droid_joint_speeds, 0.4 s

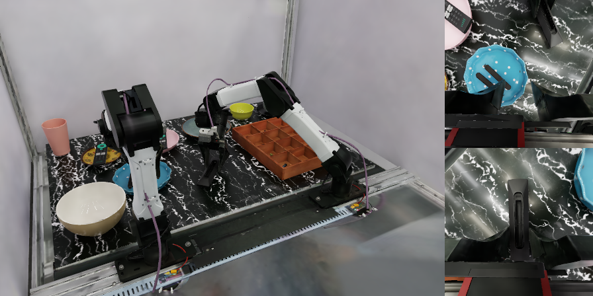R joints 32 143 117 -81 -44 -113, 311 5 20, -54 48 -69, 66 75 0, 44. L joints 2 87 53 -38 42 63, 297 226 82, 25 -66 -70, -93 -37 2, 62. Camera -633 421 705, 78 -37 -51, -44 -90 0

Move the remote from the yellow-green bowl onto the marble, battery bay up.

[0.01, 0.00, 0.00, 0.00, 0.00, 0.00, 0.62, 0.00, 0.00, 0.00, 0.00, 0.00, 0.00, 0.26]
